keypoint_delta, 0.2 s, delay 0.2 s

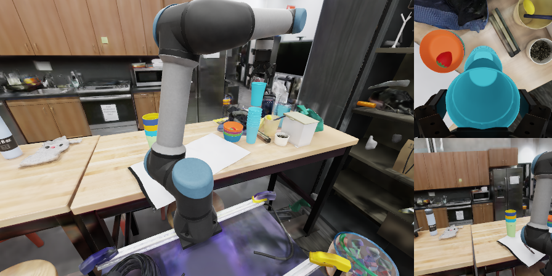R 270 169 908, 0 100 0, 99 0 -17, 72. Camera 520, 0 48 88, 100 0 0

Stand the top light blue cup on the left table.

R446492485538501490460501507
